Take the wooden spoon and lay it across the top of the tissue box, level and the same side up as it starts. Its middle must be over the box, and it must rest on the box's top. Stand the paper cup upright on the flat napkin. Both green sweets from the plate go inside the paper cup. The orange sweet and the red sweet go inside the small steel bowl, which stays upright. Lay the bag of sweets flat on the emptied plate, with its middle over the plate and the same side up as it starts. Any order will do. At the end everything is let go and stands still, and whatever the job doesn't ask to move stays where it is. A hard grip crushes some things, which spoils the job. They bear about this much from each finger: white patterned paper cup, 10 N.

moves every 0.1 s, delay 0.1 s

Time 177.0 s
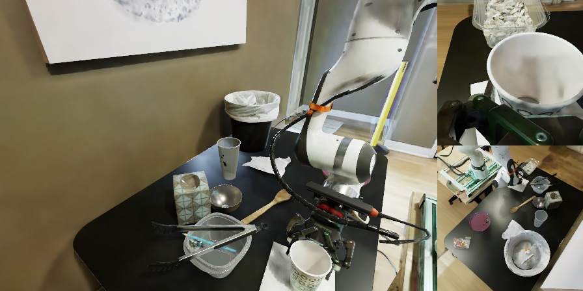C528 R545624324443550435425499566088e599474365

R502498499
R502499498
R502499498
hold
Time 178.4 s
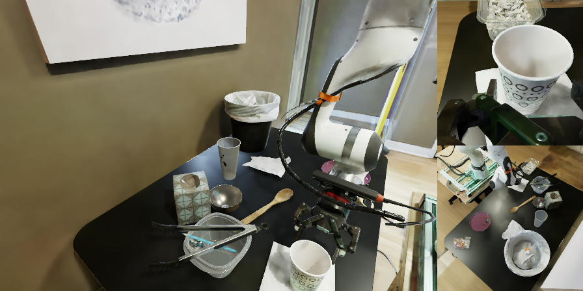C528 R553619333444552436424499566074e607468362

R524477525499500499462
R523483526502499498472
R524488528503498496483
R527491533505498494493
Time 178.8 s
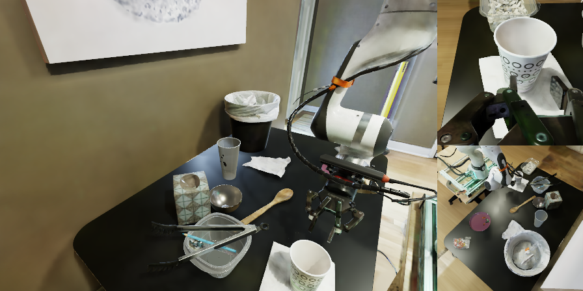C528 R560614342445555437424499565035e613463359

R522494529504499495500
R522497532506499494500
R525500534508498493500
R528502539509497491500
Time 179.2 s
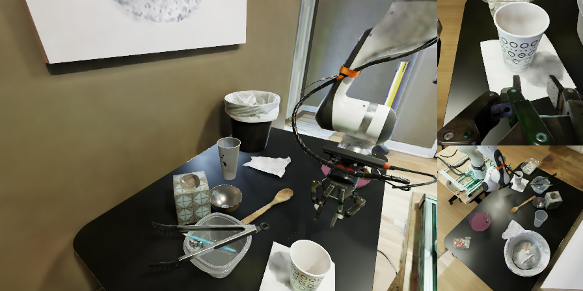C528 R567613351449562440423499564036e617460355

R522501533507498493500
R520501533507498494500
R519502533507498494500
R521504536508498493500
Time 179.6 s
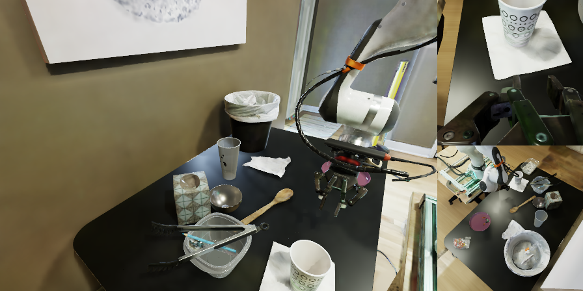C528 R573613360455569444422499562036e620458353

R522504538508498493500
R523504539508498493500
R523504539508498493500
R523505539508498493500
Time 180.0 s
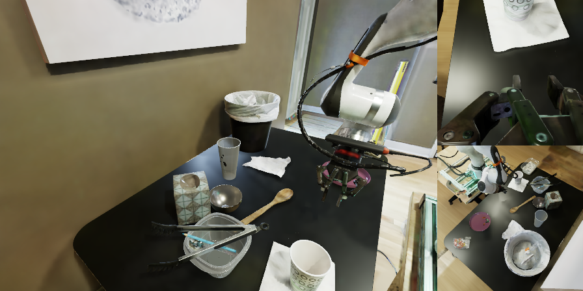C528 R580614370461577450421499561036e622458352

R523505539508497493500
R523506539508497493500
R523506540508497493500
R522507540508498493500
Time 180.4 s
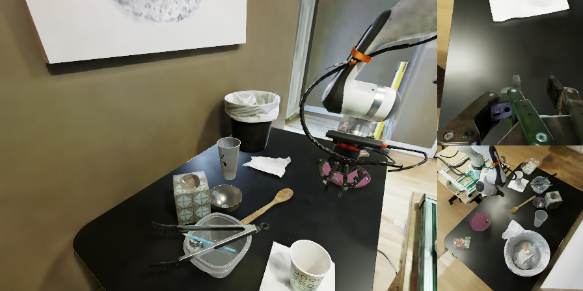C528 R586615381467584456419499559036e623457352

R523507540508498493500
R523508539508498493500
R523509539508497492500
R524510539508497492500
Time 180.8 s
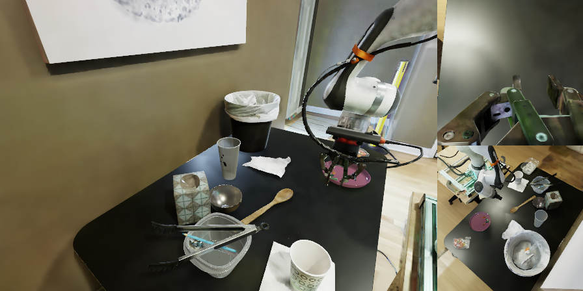C528 R592615391473589464418499557036e624457353

R524511540508497493500
R524512540508497493500
R524513540508497493500
R524514540508497492500
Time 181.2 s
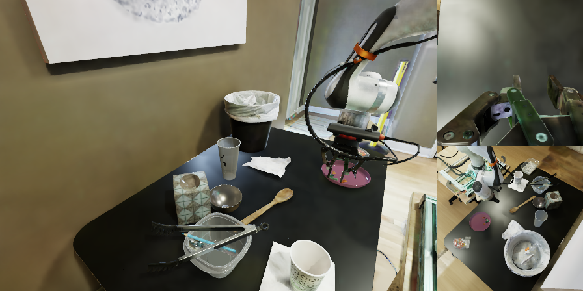C528 R598615402479594472417498556036e625458354

R524514540507497492500
R524514541507497492500
R524515541507497492500
R524515541508497492500
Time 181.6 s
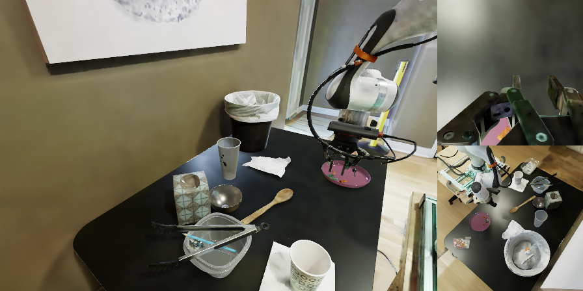C528 R604616412485597480416498554036e624459356

R524515541508497492500
R523515541508496492500
R523515541508496492500
R522515540507496493500
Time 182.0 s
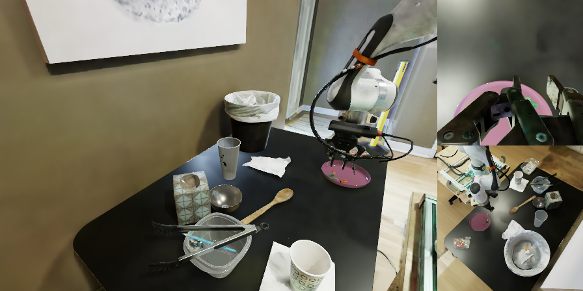C528 R611617423491599490415498552036e624460359

R521515539507497493500
R519515536506497493500
R518515534505497494500
R517515531504497495500
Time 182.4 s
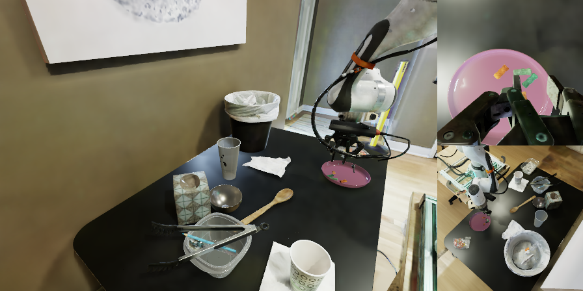C528 R616618432495600497414498551036e623462362

R515514529503497495500
R512514522501497496500
R512513520500497496500
R512513519500497497500
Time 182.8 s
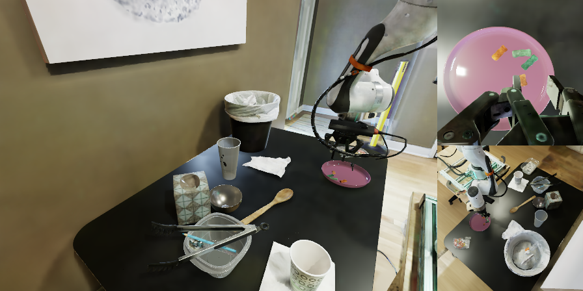C528 R619618438497600500414498551036e622464365

R511513516500497497500
R511513515500497497500
R511513514499497497500
R511512514499496498500
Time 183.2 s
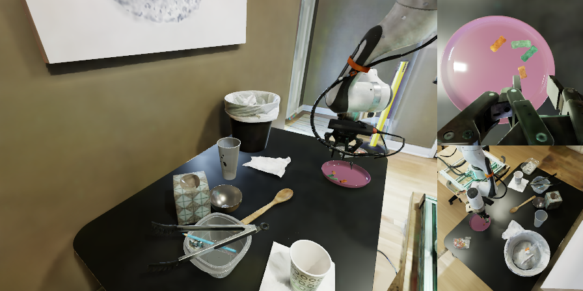C528 R620619441498600501414498552036e622465366

R511512515499496498500
R511512514499496498500
R510512512499496498500
R509512509498496498500
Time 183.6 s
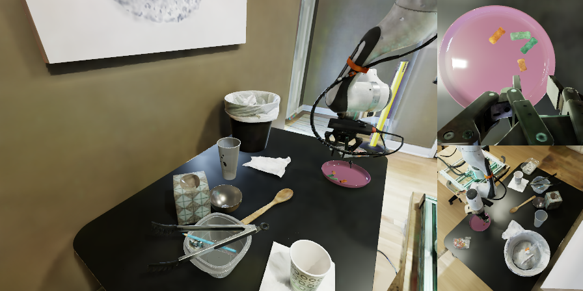C528 R621619444499600502415498552036e622466367

R507512507498495498500
R507512505498495498500
R506512505498495498500
R506511504498496498500
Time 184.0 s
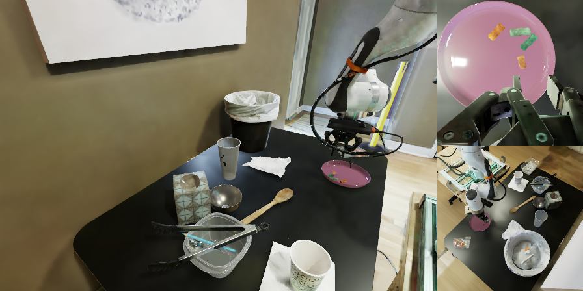C528 R622619444499600502414498552036e622467369

R506510504498496499500
R504508503498497499500
R502504502
hold
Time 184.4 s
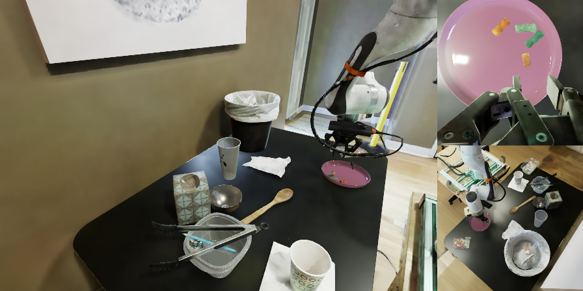C528 R624622445501600500413501549036e621468371

R498498499
R498497498
R498498498
R498498498
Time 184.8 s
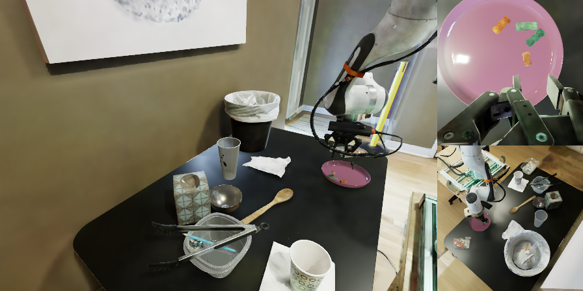C528 R623622446501600500412501548036e621469371

R498498498
R498498498
R498498498
R499497498
R499497498
R500498498
R500498498
R500499497
R500499498
hold
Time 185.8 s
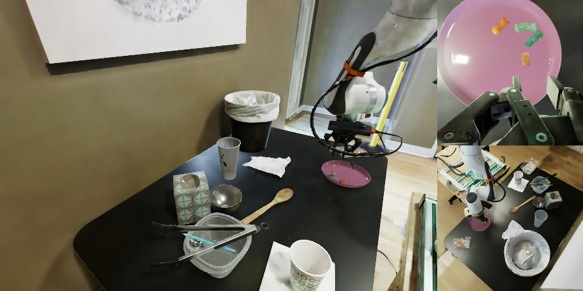C528 R623622445500600500413500548036e621469371

hold
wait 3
R499509498500495500500
R498518496500489500500
R498526496500483500500
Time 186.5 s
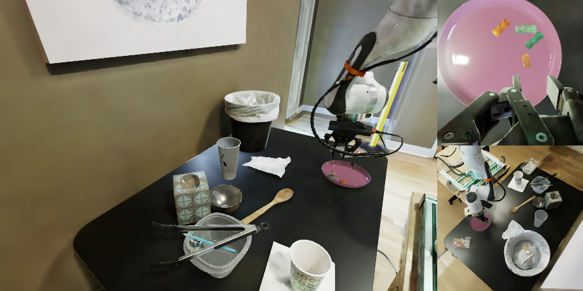C528 R622622444500600499411500546036e622469371

R500532499501480500500
R503534502502483500500
R504534504502487499500
R504532506502492499500
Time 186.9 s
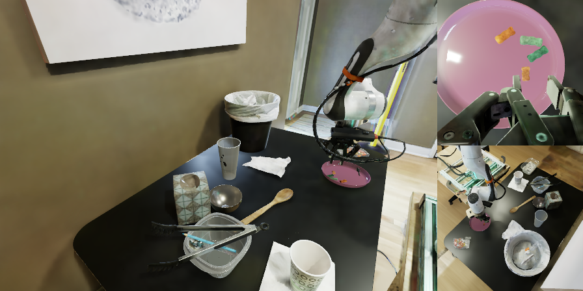C528 R621629442499600498405500531036e622471374

R503529508502495499500
R502527510502497500500
R502525511
R502524511
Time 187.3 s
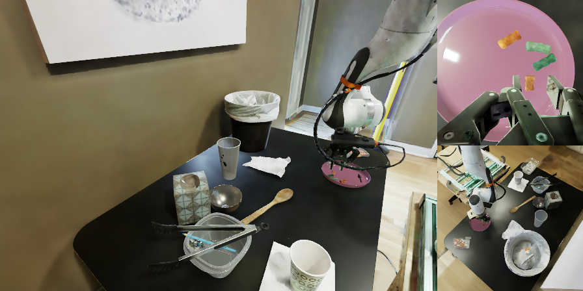C528 R621634441500600498404500528036e622475378

R503523511
R502519510
R502515510
R502512510
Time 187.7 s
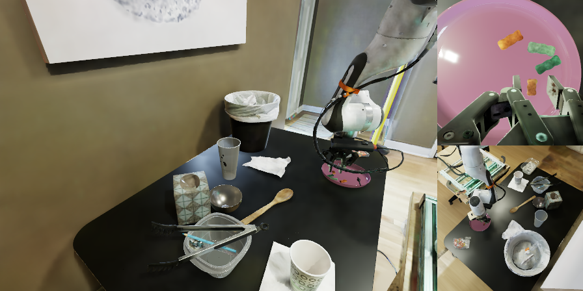C528 R622637441500600498404500528036e622477380

R501510510
R502509510
R502509508
R501508505
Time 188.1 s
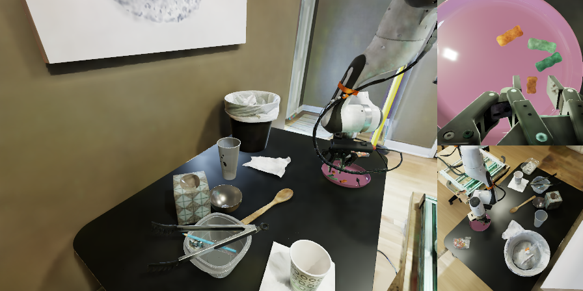C528 R622639443500600500404500527036e622478381

R500505503
R499502501500500500472
R499499500500500500472
R499499499500500500475
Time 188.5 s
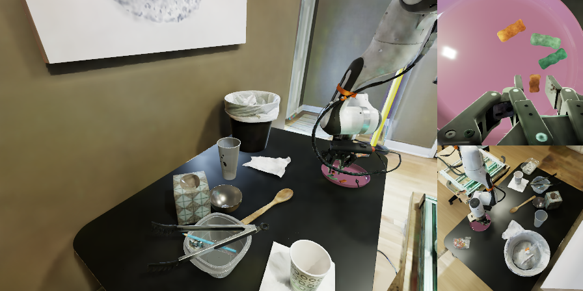C528 R622640444500600500404500527022e622480383

R499500497500500500486
R499500497
R499500497
R500500497
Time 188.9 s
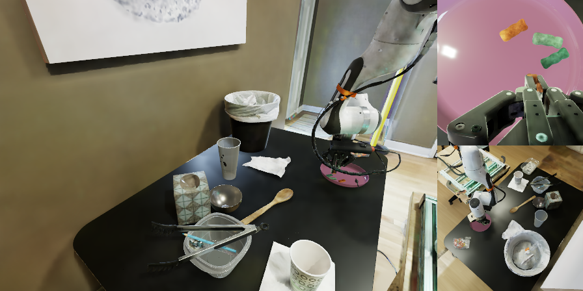C528 R622640444500600500404499527008e622480383

R500500497
R500500497
R500500497
R500500497
R500500497
R500493497
R500486497
R500471497
R500456497
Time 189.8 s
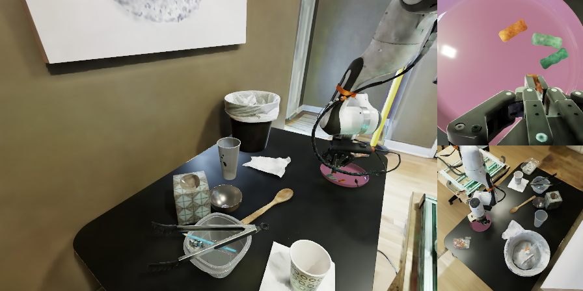C528 R622640444500600501404499527008e622478382

R501458497
R501464496
R502476494
R503485493
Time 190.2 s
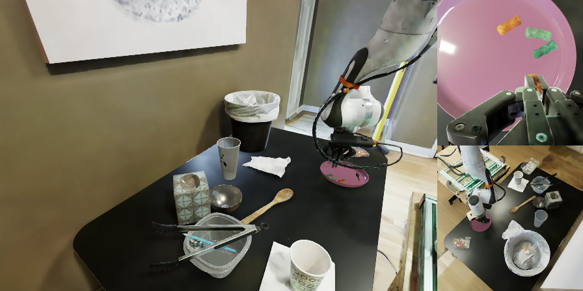C528 R621632445499600502404498527008e622474378

R503489494
R503490495
R502490497
R501491499
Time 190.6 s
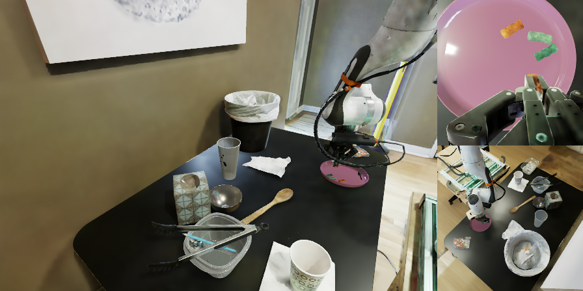C528 R622630444499600501403499526008e623473376

R500494499
R499498499
R500501500
R500502500
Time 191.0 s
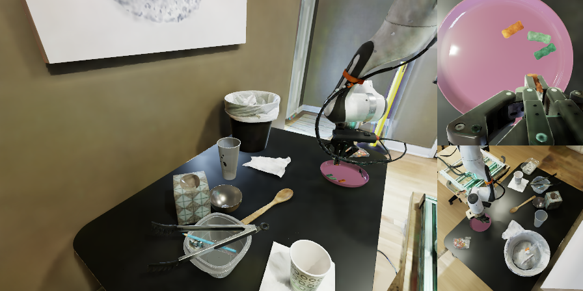C528 R622628443500600500404500527008e623472375

R500503501
R500502502
R500502502
R500502502
R500502502
R500502502
R500502502
R500502502
R500502502
R500502502
R500502502
R500502502
R500501502
hold
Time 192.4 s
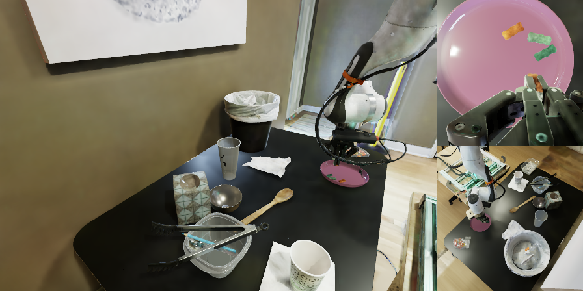C528 R622629443500600500404500527008e623472375

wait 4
R490498496
R480496492
R469493487499501500500
R461491483499502500500
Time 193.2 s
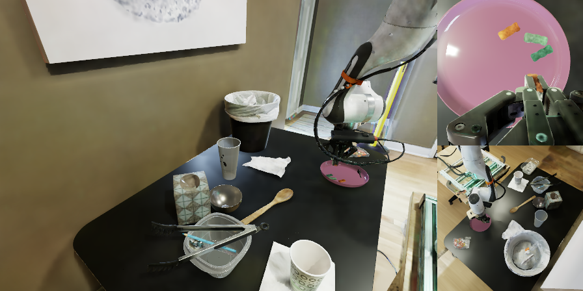C528 R619629443500600500404500527008e621472375

R458489479498504500500
R459487477497505501500
R462485475496506501500
R464483474495507502500
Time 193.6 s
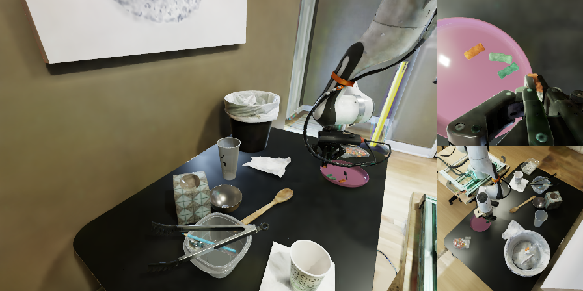C528 R605628439500600499405500531008e616471372

R464483474495507502500
R463483473495507502500
R462484473495507503500
R460485472495508503500
